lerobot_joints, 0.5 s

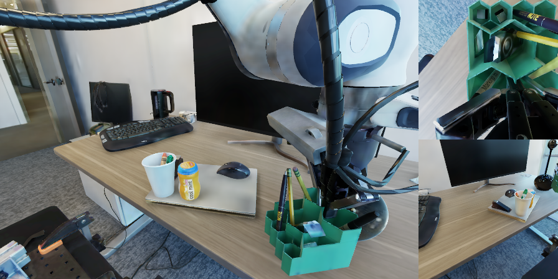R joints -18 36 -10 -100 8 137 11, 602 -300 129, 3 1 -100, 69 73 3, 3. Camera 258 -328 383, 70 61 -37, 64 -77 -3
{"j1.pos": -18.0, "j2.pos": 35.6, "j3.pos": -10.0, "j4.pos": -99.8, "j5.pos": 8.4, "j6.pos": 136.5, "j7.pos": 11.3, "grip.pos": 4}

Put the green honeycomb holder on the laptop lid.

{"j1.pos": -17.4, "j2.pos": 35.7, "j3.pos": -11.0, "j4.pos": -98.3, "j5.pos": 7.4, "j6.pos": 133.7, "j7.pos": 12.0, "grip.pos": 0}
